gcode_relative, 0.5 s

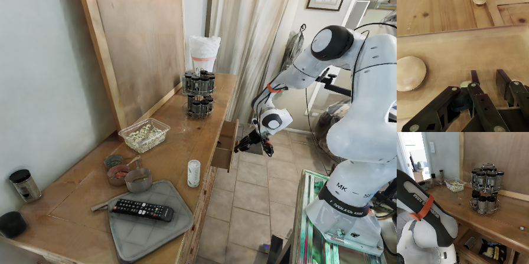R 438 -317 -165, 61 23 -76, -24 97 9, 28. Camera 238 597 515, 38 -76 -54, -88 -48 5

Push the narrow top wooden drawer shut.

G91 G1 X61.9 Y15.0 Z-3.1 A0.4 B-2.3 C-0.1 S28.2
